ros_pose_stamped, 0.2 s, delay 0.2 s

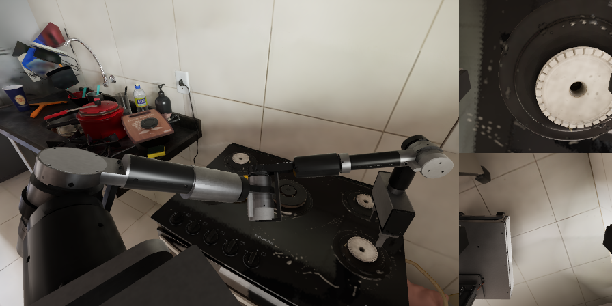R 463 -415 104, 4 1 -100, 1 -100 -1, 82. L 710 102 72, 5 -5 -100, -84 -54 -1, 82. Base. Head 51 34. Camera 112 57 623, 52 64 -56, 78 -63 1
right_pose: {position: {x: 0.4632, y: -0.4150, z: 0.1038}, orientation: {x: -1.000, y: -0.004, z: -0.020, w: 0.006}}
right_gripper: {position: 0.0819}
left_pose: {position: {x: 0.7102, y: 0.1022, z: 0.0723}, orientation: {x: 0.878, y: -0.478, z: 0.032, w: 0.012}}
left_gripper: {position: 0.0820}
base: {forward: 0.0000, left: 0.0000, turn_left: 0.000}
head: {pan: 0.890, tilt: 0.594}

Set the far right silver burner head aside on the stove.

right_pose: {position: {x: 0.4631, y: -0.4152, z: 0.1037}, orientation: {x: -1.000, y: -0.004, z: -0.020, w: 0.005}}
left_pose: {position: {x: 0.8117, y: 0.1501, z: 0.0836}, orientation: {x: 0.930, y: -0.330, z: 0.157, w: 0.044}}
head: {pan: 0.888, tilt: 0.592}
